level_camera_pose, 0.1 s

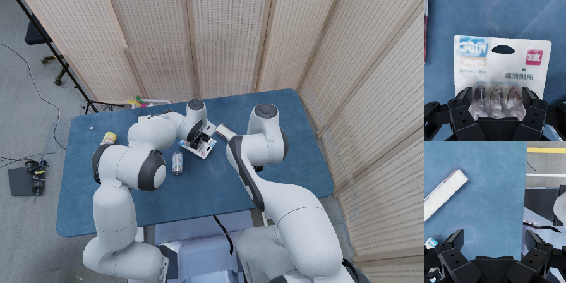R 157 928 424, 2 100 -3, 14 -3 -99, 85. L -85 1162 633, -2 100 0, -48 -1 -88, 66. Camera 1224, -1 88 48, 100 1 0
R539732356502600497514497401085 L479790408498600500452499412066

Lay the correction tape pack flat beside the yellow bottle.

L479782407500600499452500413027
